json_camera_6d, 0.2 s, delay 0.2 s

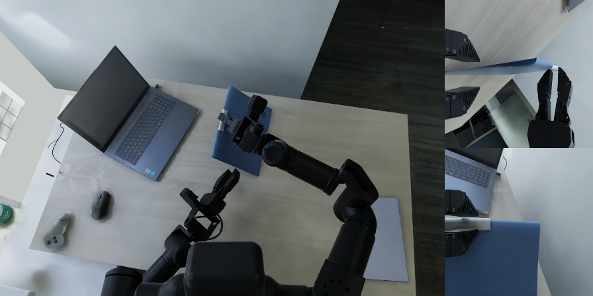R 11 -115 1210, -36 -33 87, 82 33 46, 19. L 38 95 1192, 51 -69 51, 60 -14 -79, 39. Camera 1228, -2 -37 -93
{"right": {"position": [0.011, -0.115, 1.210], "rotation": [0.439, -0.886, -0.149, 0.823, 0.330, 0.462], "gripper": 0.019}, "left": {"position": [0.038, 0.095, 1.192], "rotation": [-0.616, -0.709, -0.343, 0.601, -0.141, -0.787], "gripper": 0.039}}

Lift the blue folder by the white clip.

{"right": {"position": [0.020, -0.126, 1.196], "rotation": [0.483, -0.865, -0.132, 0.762, 0.342, 0.549], "gripper": 0.000}, "left": {"position": [0.046, 0.095, 1.200], "rotation": [-0.574, -0.726, -0.379, 0.641, -0.111, -0.760], "gripper": 0.039}}
